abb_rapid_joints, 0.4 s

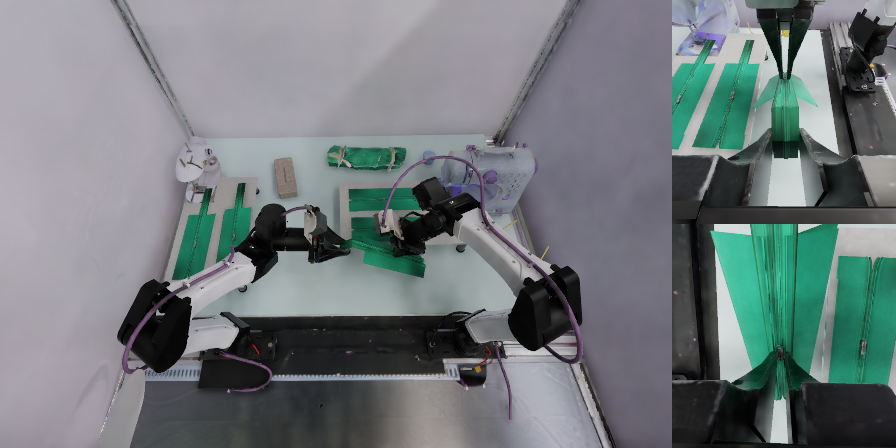R joints 24 78 62 -57 -37 -62, 212 -124 150, -3 64 -76, 100 4 0, 8. L joints -33 70 33 23 54 10, 205 18 198, 5 -99 -13, -100 -6 2, 25. Camera -183 19 958, 51 2 -86, 0 -100 -2
T_ROB_R: MoveAbsJ [23.8,77.8,62.4,-57.2,-37.1,-61.7], vmax, fine, tool0;
T_ROB_R: g_MoveTo 8.1;
T_ROB_L: MoveAbsJ [-33.0,70.5,33.1,23.3,53.8,9.7], vmax, fine, tool0;
T_ROB_L: g_MoveTo 24.8;

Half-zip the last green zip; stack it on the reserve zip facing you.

T_ROB_R: MoveAbsJ [23.4,77.7,60.8,-57.5,-37.2,-63.4], vmax, fine, tool0;
T_ROB_R: g_MoveTo 1.3;
T_ROB_L: MoveAbsJ [-33.1,70.4,33.1,23.2,54.3,10.0], vmax, fine, tool0;
T_ROB_L: g_MoveTo 12.6;
